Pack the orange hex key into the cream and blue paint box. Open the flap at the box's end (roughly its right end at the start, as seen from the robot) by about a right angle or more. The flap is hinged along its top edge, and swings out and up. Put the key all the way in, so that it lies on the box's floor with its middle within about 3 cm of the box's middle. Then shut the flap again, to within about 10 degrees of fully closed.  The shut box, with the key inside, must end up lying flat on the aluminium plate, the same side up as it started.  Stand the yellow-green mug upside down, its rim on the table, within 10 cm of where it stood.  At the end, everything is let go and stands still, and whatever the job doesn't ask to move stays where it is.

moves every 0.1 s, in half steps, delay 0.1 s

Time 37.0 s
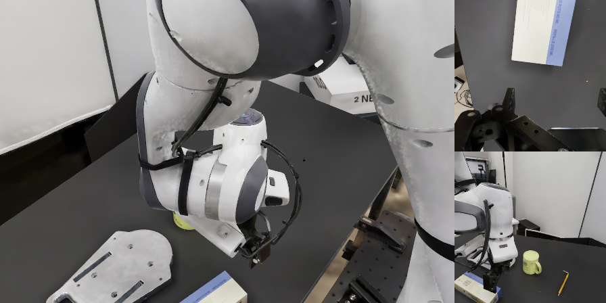C542 R503689376499600497429501570088e509525329

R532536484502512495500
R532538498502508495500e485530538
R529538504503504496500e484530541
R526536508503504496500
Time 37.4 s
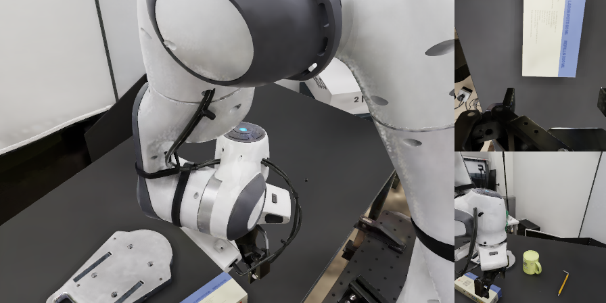C542 R504693372498600497435501576088e507527330

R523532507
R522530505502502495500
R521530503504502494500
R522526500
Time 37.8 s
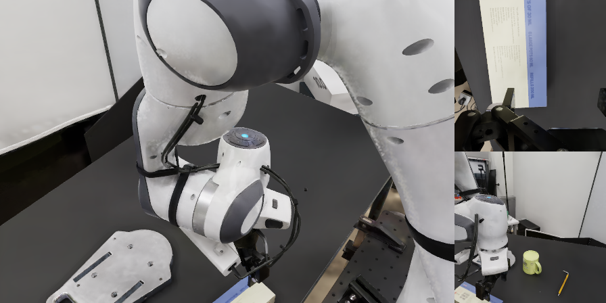C542 R504696373498600497437501578088e506530332

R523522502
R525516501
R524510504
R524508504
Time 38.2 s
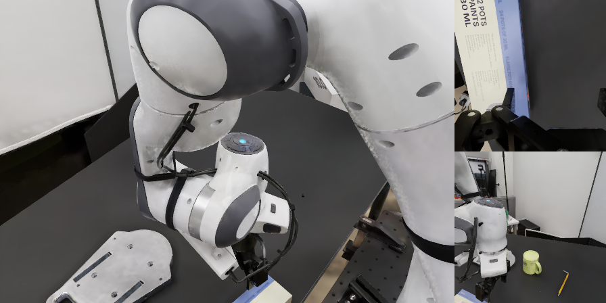C542 R504698373499600497438502579088e504532333

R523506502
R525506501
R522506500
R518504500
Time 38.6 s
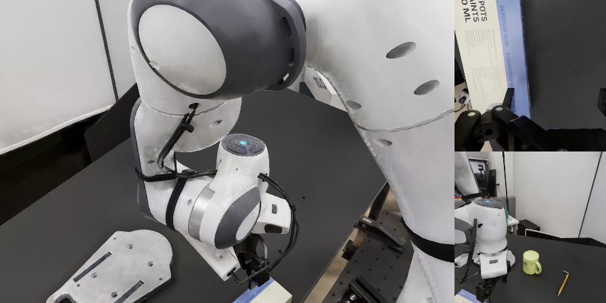C542 R506699373500600498438501578088e504533334

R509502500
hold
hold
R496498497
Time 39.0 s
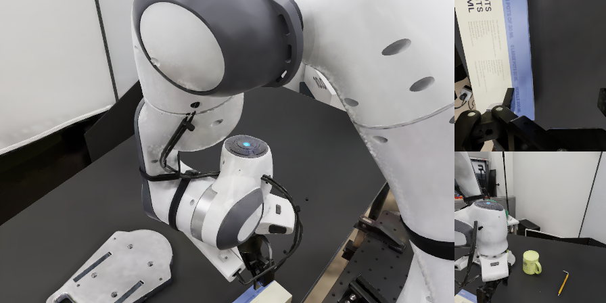C542 R508699373501600498437502578088e504533335

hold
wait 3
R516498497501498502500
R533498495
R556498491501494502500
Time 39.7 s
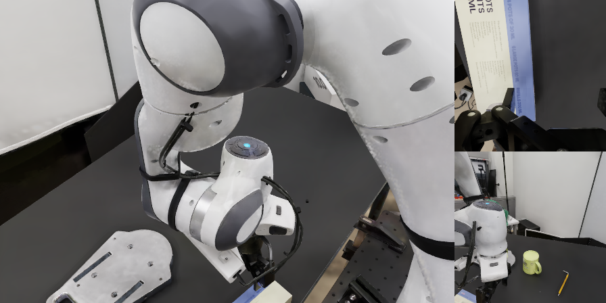C542 R508699373500600499437501578088e504533335

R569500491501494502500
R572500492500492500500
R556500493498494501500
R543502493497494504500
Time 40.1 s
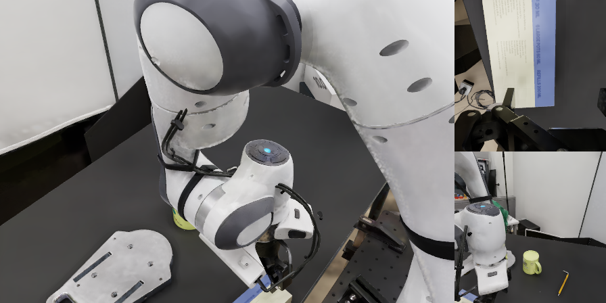C542 R517699372501600500435500576088e504533336

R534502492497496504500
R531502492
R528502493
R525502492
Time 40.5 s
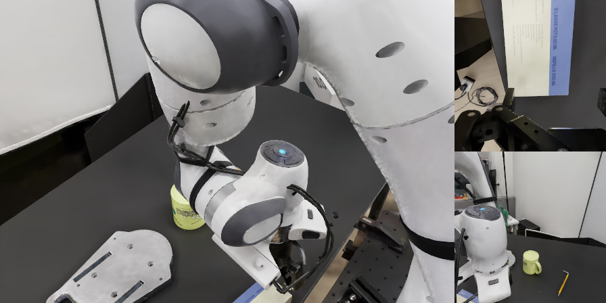C542 R522699371501600500434500575088e505533337

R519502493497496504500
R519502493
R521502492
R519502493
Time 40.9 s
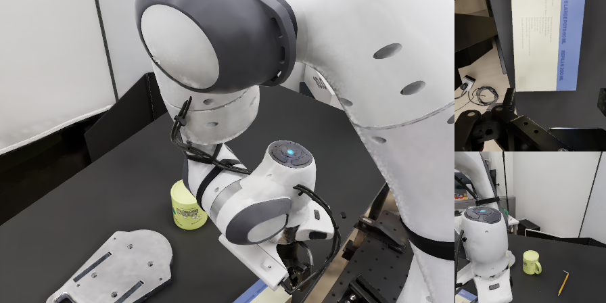C542 R524699370500600500433500574088e505533337

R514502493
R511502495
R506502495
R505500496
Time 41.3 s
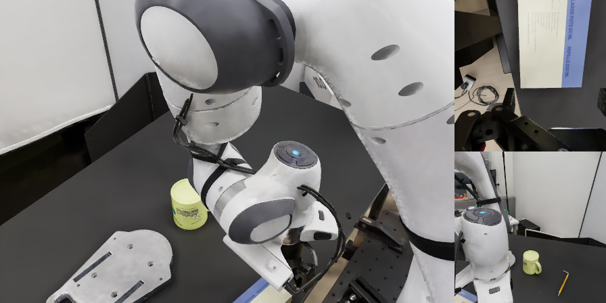C542 R526699370500600500433500574088e505534337

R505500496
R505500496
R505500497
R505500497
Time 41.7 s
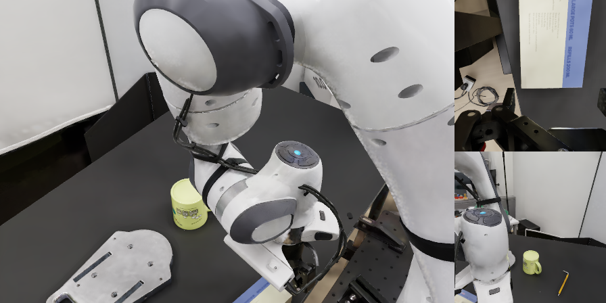C542 R526699370499600500433500574088e504534337

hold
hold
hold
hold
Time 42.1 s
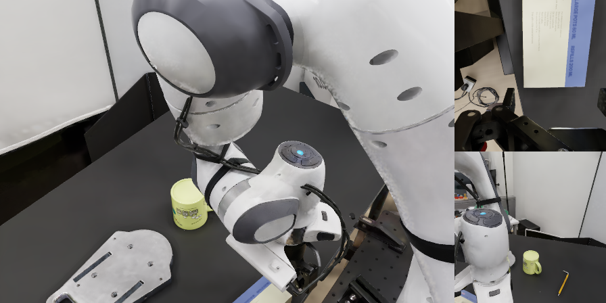C542 R526699370499600499433500574088e504534336

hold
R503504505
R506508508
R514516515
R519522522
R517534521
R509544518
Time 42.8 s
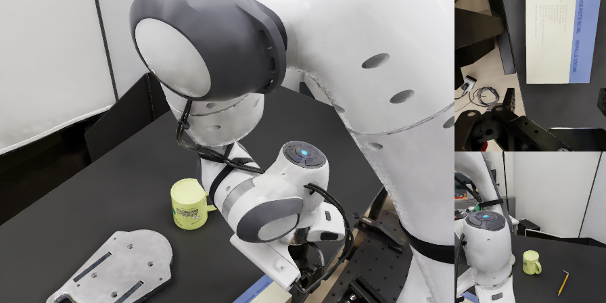C542 R528701370499600499432500573088e503535337

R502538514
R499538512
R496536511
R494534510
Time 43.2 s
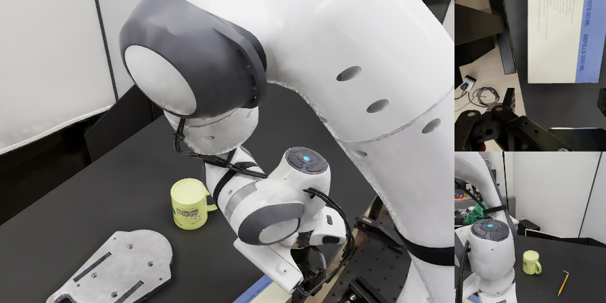C542 R530704371499600498432501573088e500539338

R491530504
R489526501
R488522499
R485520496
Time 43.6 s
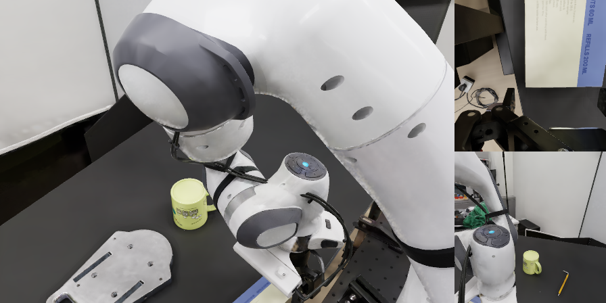C542 R530708371499600499432500573088e498543339

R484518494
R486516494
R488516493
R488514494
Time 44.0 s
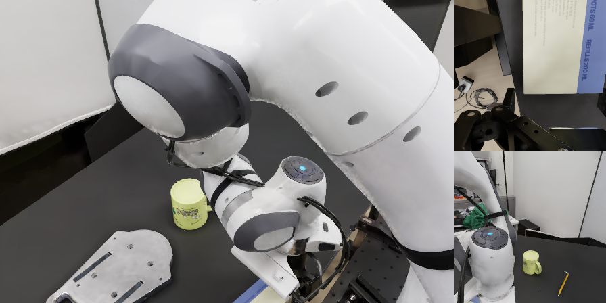C542 R528709371499600499432500573088e497545338

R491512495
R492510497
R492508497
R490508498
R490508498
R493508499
